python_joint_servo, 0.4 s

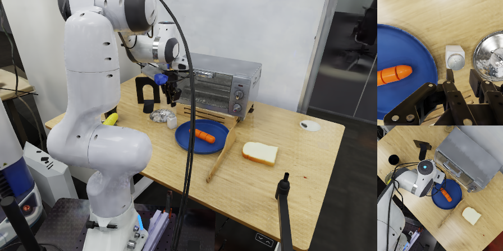R joints -6 11 -2 -124 -1 136 40, 559 -75 130, 1 0 -100, 74 67 1, 29. Camera -505 -272 736, 82 9 -56, 11 -99 0
arm.servo_j([-0.098, 0.184, -0.036, -2.157, -0.013, 2.373, 0.694])
arm.gripper.move(0.029)

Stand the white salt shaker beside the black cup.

arm.servo_j([-0.096, 0.193, -0.040, -2.149, -0.008, 2.370, 0.686])
arm.gripper.move(0.028)
